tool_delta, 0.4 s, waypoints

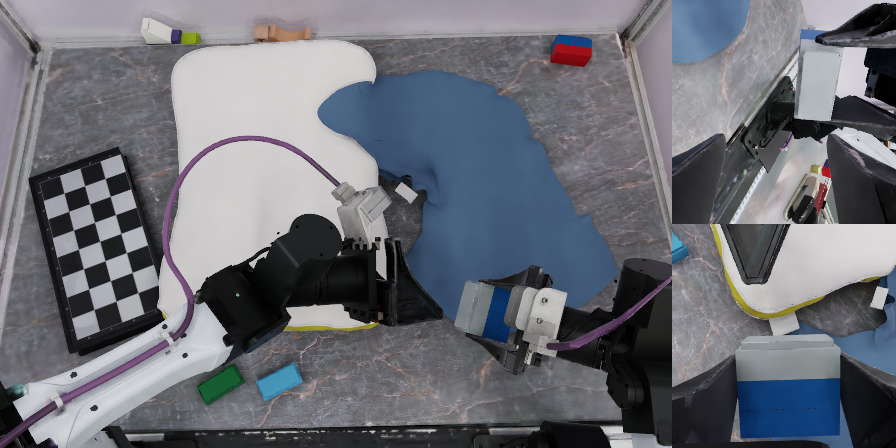R 169 680 130, -86 37 35, 28 -23 93, 64. L 94 688 139, 90 41 14, 43 -86 -29, 67. Camera 884, -1 94 34, 100 1 0

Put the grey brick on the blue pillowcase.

R500500500500500500459 L512526516492506502500
